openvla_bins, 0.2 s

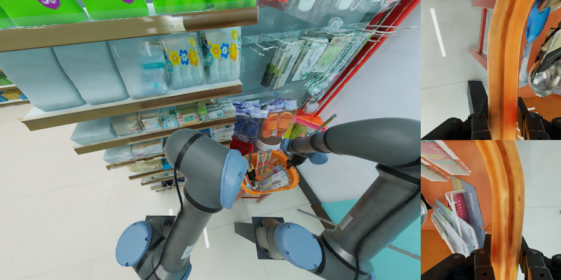R 611 209 900, -5 73 68, 99 -7 15, 29. L 219 279 885, 27 63 73, 96 -25 -13, 30. Camera 1597, -1 -56 -83

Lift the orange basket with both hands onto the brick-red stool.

128 128 129 128 128 128 0 128 128 129 128 128 128 0
